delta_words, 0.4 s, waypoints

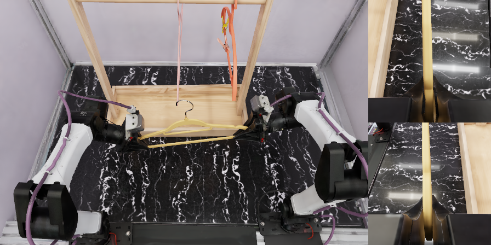R 158 771 430, -97 22 -8, -7 6 100, 6. L -131 786 403, 88 47 6, 9 -4 -100, 6. Camera 960, -1 85 53, 100 1 0

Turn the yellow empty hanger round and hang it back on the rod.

R up 1 near 1 cw 1 close 6 L right 1 near 1 tipaway 0 open 19
